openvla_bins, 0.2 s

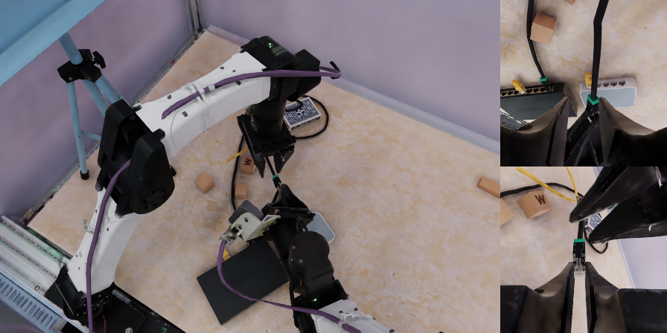R 61 51 720, -33 -75 57, 53 -65 -54, 11. L 37 1 732, -4 50 86, 95 -26 19, 30. Camera 762, 0 -48 -88

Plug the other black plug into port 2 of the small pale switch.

129 128 128 109 70 168 0 130 134 125 127 128 129 86
